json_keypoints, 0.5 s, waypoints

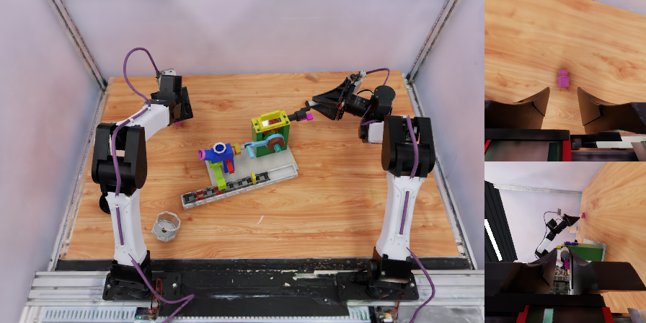R 512 -185 149, 44 90 4, 6 1 -100, 25. L 542 266 62, 69 19 -69, 26 -97 -1, 60. Camera -179 3 955, 51 4 -86, 1 -100 -4
{"right": {"points": [458.9, -292.6, 144.7, 510.5, -185.3, 171.5, 513.1, -184.7, 126.6]}, "left": {"points": [458.3, 243.5, 144.9, 552.0, 227.6, 61.4, 531.4, 305.0, 62.0]}}

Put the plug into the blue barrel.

{"right": {"points": [458.9, -292.6, 144.6, 510.6, -185.2, 171.0, 513.1, -184.7, 127.0]}, "left": {"points": [465.7, 245.3, 127.9, 556.4, 235.5, 43.2, 539.4, 299.3, 43.4]}}
